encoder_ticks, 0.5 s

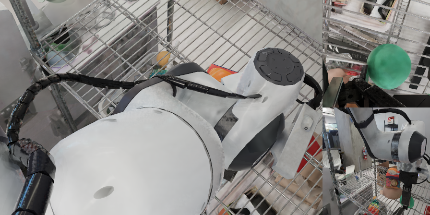R joints -32 53 23 -93 -28 140 -102, 661 -141 39, -1 1 -100, -96 -27 0, 88. Camera 338 -246 837, 32 33 -89, 71 -70 0
1683,2648,2304,990,1732,3640,889,88

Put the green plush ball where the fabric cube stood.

1695,2676,2299,1027,1721,3640,904,88
